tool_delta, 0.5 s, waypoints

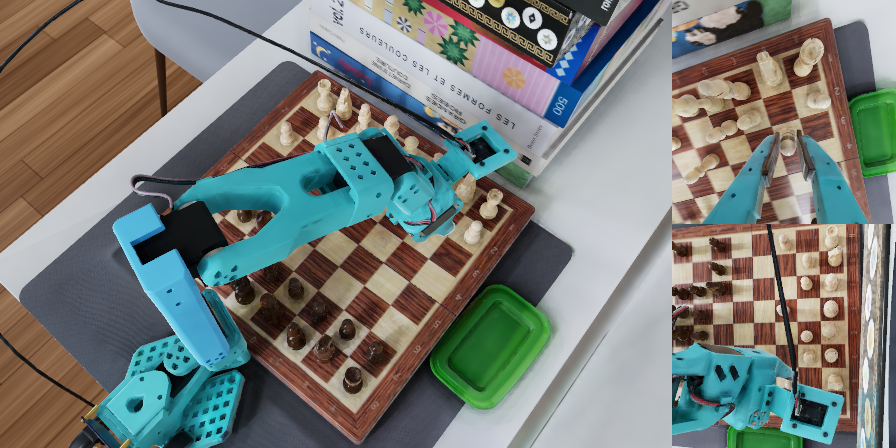R 91 483 246, 35 90 24, 56 0 -83, 10. Camera 548, -1 89 45, 100 1 0

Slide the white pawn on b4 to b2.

R515493513501500498493
